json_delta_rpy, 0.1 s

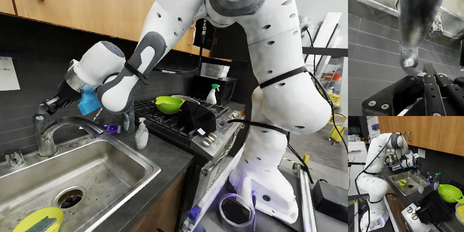R 642 420 355, 60 40 -69, -54 84 2, 0. Camera 8 525 585, 55 -75 -38, -77 -63 12

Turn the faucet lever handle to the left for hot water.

{"arm": {"position": {"x": 0.2, "y": 7.1, "z": 0.3}, "rotation": {"roll": -0.3, "pitch": 0.3, "yaw": -0.4}}}
